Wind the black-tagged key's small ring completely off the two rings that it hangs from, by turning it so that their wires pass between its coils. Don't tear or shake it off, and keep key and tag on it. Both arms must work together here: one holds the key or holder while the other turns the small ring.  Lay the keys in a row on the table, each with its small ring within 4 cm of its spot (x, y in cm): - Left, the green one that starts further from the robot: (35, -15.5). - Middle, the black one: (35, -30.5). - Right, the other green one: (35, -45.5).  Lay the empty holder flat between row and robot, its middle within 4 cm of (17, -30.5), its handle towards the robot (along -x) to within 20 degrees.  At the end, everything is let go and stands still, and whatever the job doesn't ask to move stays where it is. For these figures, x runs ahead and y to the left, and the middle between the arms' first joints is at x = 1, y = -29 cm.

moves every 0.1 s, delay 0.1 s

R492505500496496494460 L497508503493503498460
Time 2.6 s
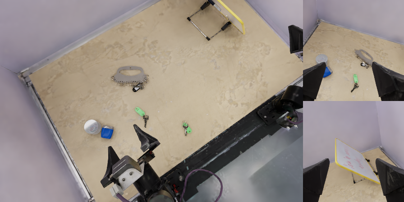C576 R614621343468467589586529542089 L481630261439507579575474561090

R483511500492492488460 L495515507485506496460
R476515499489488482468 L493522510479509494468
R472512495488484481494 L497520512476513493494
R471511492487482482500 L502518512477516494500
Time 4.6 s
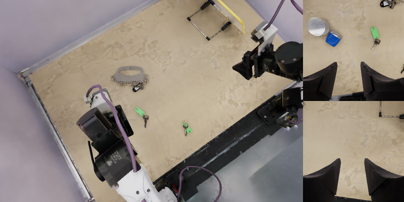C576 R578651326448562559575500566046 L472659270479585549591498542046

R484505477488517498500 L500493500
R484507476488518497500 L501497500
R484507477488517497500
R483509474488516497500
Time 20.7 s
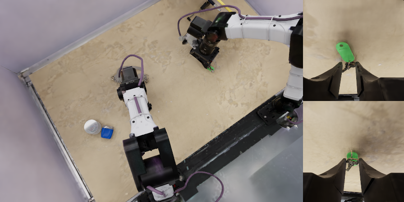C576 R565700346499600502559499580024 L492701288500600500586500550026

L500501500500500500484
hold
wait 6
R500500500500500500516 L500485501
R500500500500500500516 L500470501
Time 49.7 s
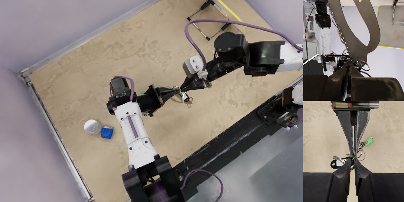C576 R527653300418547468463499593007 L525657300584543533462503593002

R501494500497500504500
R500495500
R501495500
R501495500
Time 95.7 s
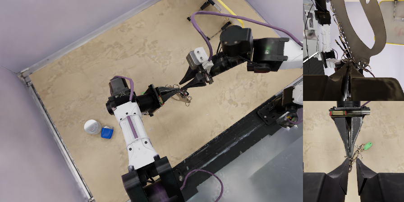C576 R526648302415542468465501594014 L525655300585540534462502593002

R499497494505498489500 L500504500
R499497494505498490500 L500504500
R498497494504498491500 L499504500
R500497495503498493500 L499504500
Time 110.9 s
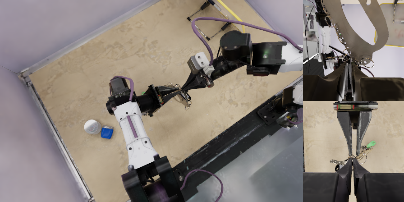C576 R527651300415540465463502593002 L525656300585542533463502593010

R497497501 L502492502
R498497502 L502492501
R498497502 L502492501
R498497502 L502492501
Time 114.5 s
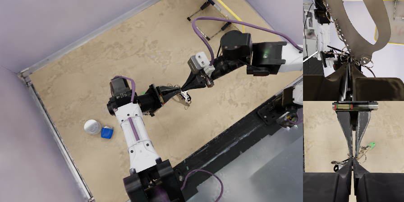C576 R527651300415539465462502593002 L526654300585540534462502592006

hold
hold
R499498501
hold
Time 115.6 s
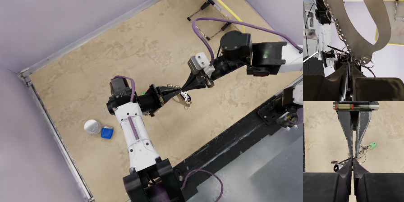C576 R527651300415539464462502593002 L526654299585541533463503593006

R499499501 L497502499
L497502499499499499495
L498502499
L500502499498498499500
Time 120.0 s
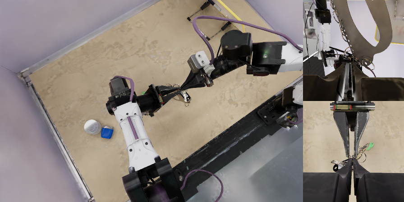C576 R526650301414539466464501593002 L525654299586540533463502593010

L499503500
L500503500
L500503500
L500503500
L499503500
L499504501
L498505501
L498505501499500501490
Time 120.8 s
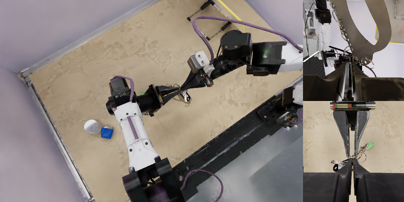C576 R527651301414539466464501593002 L525654299586540533463502593010

L499505501499500501490
L499504501499500501495
L499504501
L499504501
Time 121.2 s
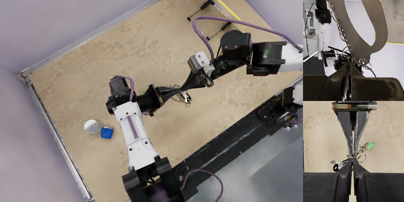C576 R527651300415539465463501593002 L525654300586540533463502593003

L499504501
L499504500
L499504500
L499504500
L499504500
L499504500
L499503500
L499503500
L499503500
L499503500
L499503500
L499503500
L499503500
L499502500
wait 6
L499501500500500501514
L499501500500500501505
hold
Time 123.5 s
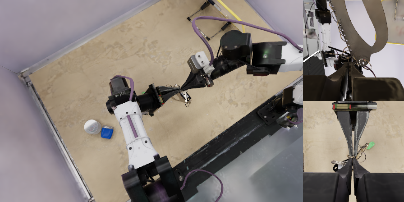C576 R527651301415540466464501593002 L525656300585541533463503593007

L502495500
L503490500503500496500
L503489500503500496500
L503489500503500496500
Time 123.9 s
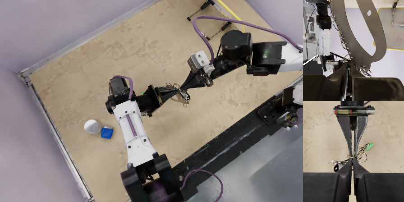C576 R526650301414539466464501593002 L524658300584545532463504593004

L503491499503500496500
L502492499503500496500
L502494499502500497500
L503495499502501498500
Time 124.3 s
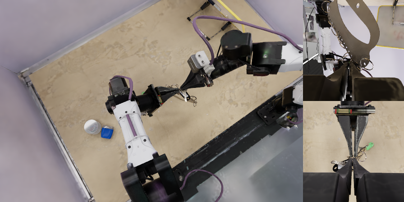C576 R526650301414539466464500593002 L524657300584543532463503593004

L503496499
L503496499
L502496499
L502496499
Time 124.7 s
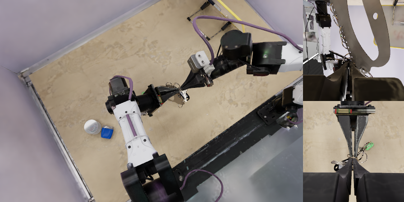C576 R526650301414539466464500593002 L524657300584543533463503593004

L502496499
L502496499
L502497499
L502498499
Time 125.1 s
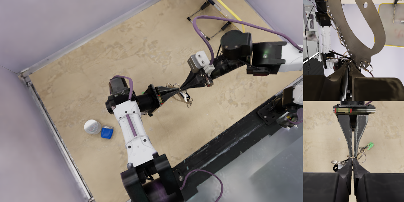C576 R526650301414539466464500593002 L525657300585541533463503593004

hold
hold
hold
hold
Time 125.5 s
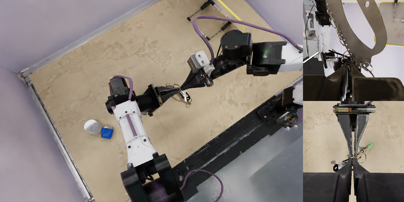C576 R526650301414539466464501593002 L525656300585541533463502593004

hold
hold
hold
hold
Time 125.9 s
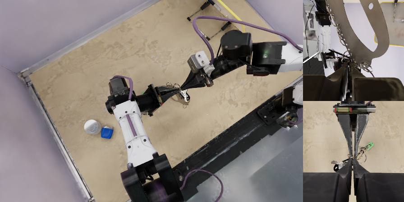C576 R527651301414539466464501593002 L525656300585541533463502593004

hold
hold
hold
hold
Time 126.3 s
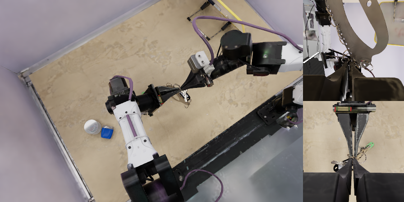C576 R527651301414539466464501593002 L525656300585541533463502593004

hold
hold
hold
L501501500
L502500500
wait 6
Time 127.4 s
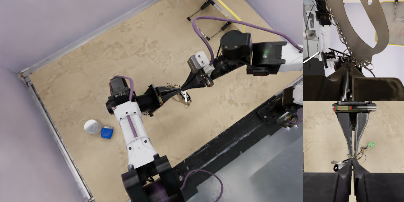C576 R527651301415539466463501593002 L525656300585541533463502593004

hold
hold
L500500501
L500499501
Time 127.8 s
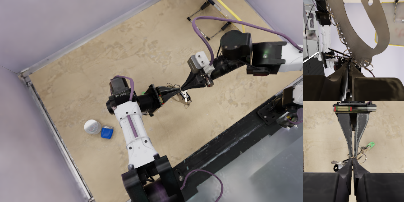C576 R527651301415539466463501593002 L525656300585541533463503593004

hold
hold
hold
hold
L500498501
L500497500
L500497500
L500498500
L500498500
L500498500
L500498500
L500498500
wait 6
L500498501
L501497501
L500498501500500500496
hold
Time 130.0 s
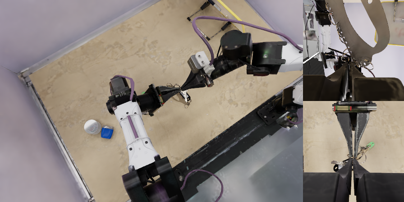C576 R527651301414539466463501593002 L525655300585541533463502593004

hold
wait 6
R500500500500500500514
R500500500500500500506
hold
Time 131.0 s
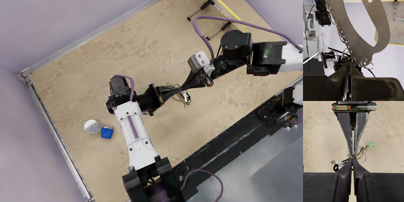C576 R527650301414539466464501593006 L525655300585541533463502593003

hold
hold
hold
hold
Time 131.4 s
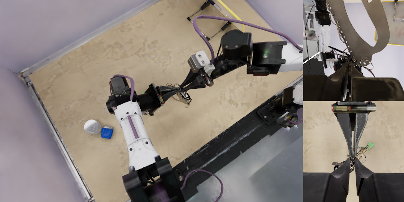C576 R527650301414539466464500593009 L525655300585541533463502593003

R501501500500500501500
R502501500499500502500
R502501500499500503500
R502501500498500504500
R502501499497499504500
R502501498497499504500
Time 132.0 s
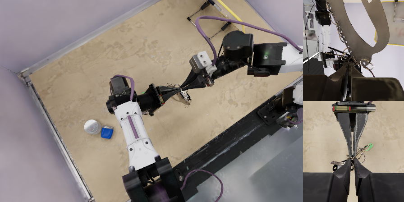C576 R527650301413536467464499593006 L525655300585541533463502593003

R502501498496499504500
R503501499496500504500
R503501499496499504500
R503501499496499504500
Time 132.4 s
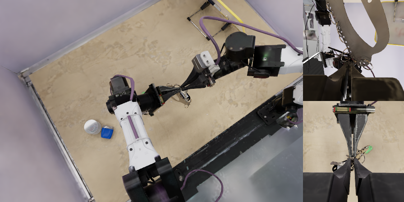C576 R527650301411531466464498593006 L525655300585541533463502593003

R503501499496499504500
R503501499496500504500
R503501499496500504500
R503501499496500503500
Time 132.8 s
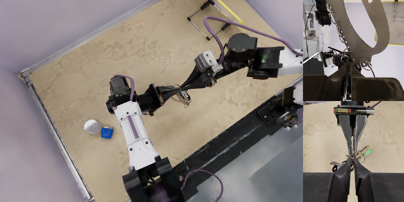C576 R527650301410527465464498593006 L525655300585541533463502593003

R503501499496499503500
R503501499495499503500
R503501499495499504500
R503501499496500504500
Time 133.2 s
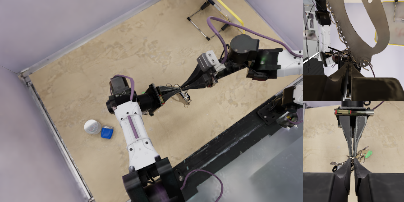C576 R527650301409522465464498593005 L525655300585541533463502593003

R503502500496500504500
R503502500496500503500
R503502500496500503500
R503502500495500503500
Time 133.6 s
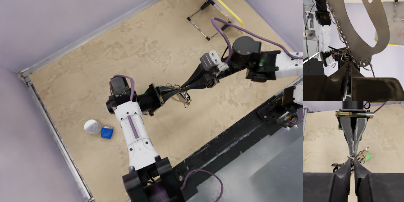C576 R527650301408516464464498593005 L525655300585541533463502593003

R503504500495500503500
R503505501495500502500
R503506501496500502500
R502506501496500502500
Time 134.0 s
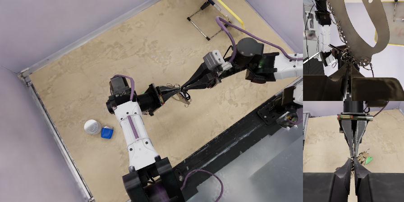C576 R528649301407510464464498593005 L525655300585541533463502593003

R502508501496500500500
R501509501496500498500
R501510501497500497500
R501513501497500496500
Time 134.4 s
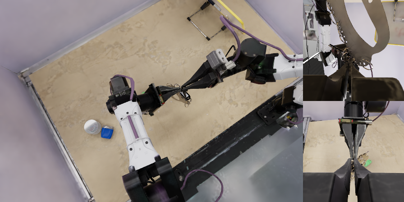C576 R528647301407506464464497593005 L525655300585541533463502593003

R501514501497500496500
R501513501497500496500
R501508500498500497500
R500503500
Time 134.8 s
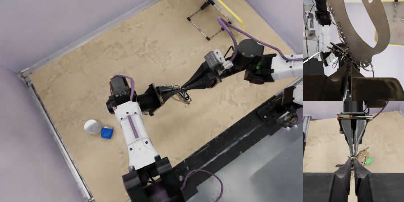C576 R528650301407507464464500593005 L525655300585541533463502593003

hold
hold
hold
hold
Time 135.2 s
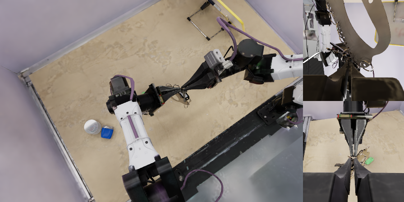C576 R528650301407507464464501593005 L525655300585541533463503593003

hold
hold
hold
hold
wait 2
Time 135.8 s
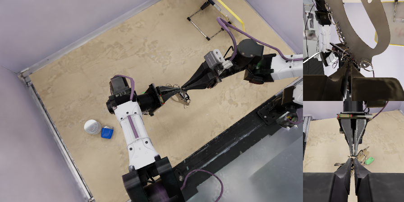C576 R528650301407508464464501593005 L525655300585541533463503593003

hold
hold
hold
hold
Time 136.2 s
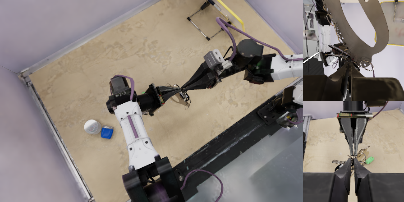C576 R528651301407508464464501593005 L525655300585541533463503593003

hold
hold
hold
hold
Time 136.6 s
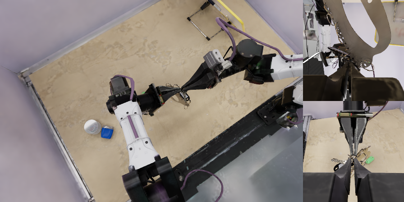C576 R528651301407508464464501593005 L525655300585541533463503593003

hold
R500500500501500500500
R500500500501500499500
R499501500502500498500
R499502500502500497500
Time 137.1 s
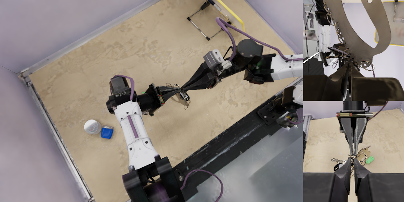C576 R528651301407509464464501593005 L525655300585541533463503593003

R499502500502500496500
R499502500502500496500
R500502500502500497500
R500502500
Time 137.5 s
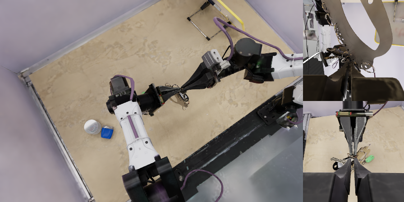C576 R528651301408511463463502593005 L525655300585541533463503593002

hold
hold
hold
hold
